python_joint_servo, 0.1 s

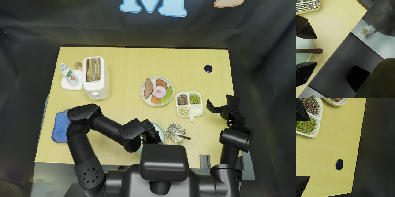R joints 5 -14 -20 -140 12 73 49, 481 -329 132, 78 24 -58, 29 -96 1, 108. L joints -74 34 -87 -152 -1 66 -82, 152 3 128, -21 -17 -96, -61 79 -1, 51. Camera 14 31 1256, 37 2 -93, 3 -100 -1
right.servo_j([0.081, -0.239, -0.343, -2.440, 0.209, 1.276, 0.860])
right.gripper.move(0.108)
left.servo_j([-1.284, 0.588, -1.524, -2.652, -0.009, 1.151, -1.431])
left.gripper.move(0.051)

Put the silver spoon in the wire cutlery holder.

left.servo_j([-1.249, 0.598, -1.607, -2.617, -0.048, 1.098, -1.367])
left.gripper.move(0.038)
